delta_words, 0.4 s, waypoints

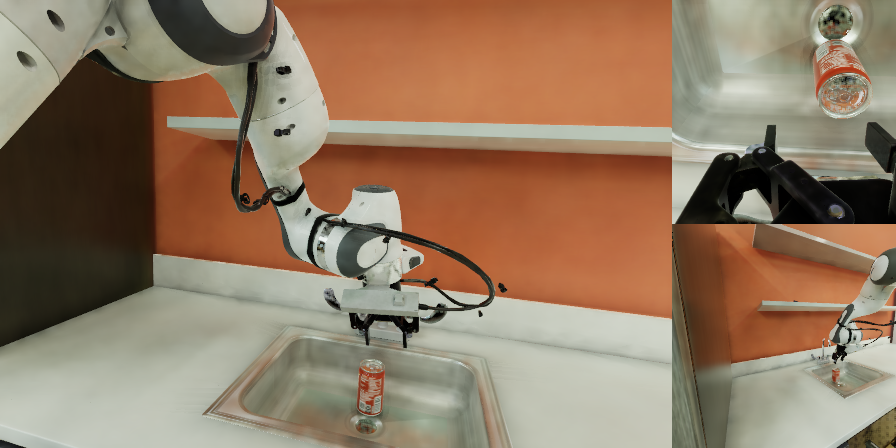R 125 359 722, 17 95 24, -96 11 25, 70. Camera 519, 1 15 99, 100 -5 0

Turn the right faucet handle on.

R right 53 up 57 near 7 tipnear 1 ccw 22 tipright 8 close 8
